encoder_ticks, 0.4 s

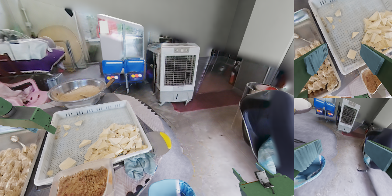R joints 76 -67 -78 -137 17 55 -6, 474 -404 58, 93 -1 -36, 10 -95 29, 86. L joints -138 -59 119 -140 -54 130 -59, 527 394 199, 46 -4 -89, -7 -100 0, 67. Torso joints 505. Base. Camera 133 -2 581, 86 1 -51, 2 -100 2
2910,1291,1159,488,2241,2673,1981,86,473,1372,3398,460,1437,3529,1374,67,505,0,0,2048

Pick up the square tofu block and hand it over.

2910,1291,1159,488,2241,2673,1981,86,473,1372,3398,460,1437,3529,1374,67,505,19,4,2040
